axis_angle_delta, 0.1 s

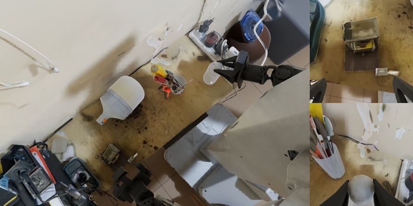R 288 -112 168, 83 35 -43, 39 -92 -1, 31. L 258 390 76, 67 4 -74, 3 -100 -3, 89. Camera 241 255 970, 14 -14 -98, -70 -71 0

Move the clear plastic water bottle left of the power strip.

right position: -0.5 1.0 -0.3; rotation: -0.17 0.06 0.98 1.3; gripper: 2.5
left position: 0.0 0.0 0.0; gripper: 9.0
